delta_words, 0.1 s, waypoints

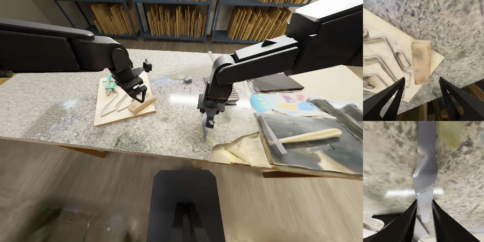R 117 393 275, 3 98 17, -99 0 17, 29. L -192 320 307, 0 100 0, 73 0 -68, 73. Base. Camera 406, 0 87 50, 100 0 0

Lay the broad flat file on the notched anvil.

R right 1 down 3 near 3 tipnear 1 close 29 L down 1 tipleft 1 open 1 B500500500
